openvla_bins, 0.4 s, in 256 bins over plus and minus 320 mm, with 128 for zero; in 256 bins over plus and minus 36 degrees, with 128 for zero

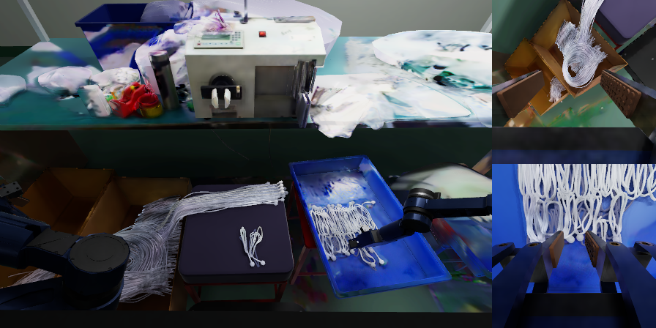R 416 311 890, -7 48 87, 99 -6 12, 31. L -524 124 578, 0 44 90, 74 60 -29, 75. Base. Camera 651, 0 -69 -73

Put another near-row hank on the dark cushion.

155 141 127 128 135 120 110 128 128 128 128 128 128 254 128 128 127
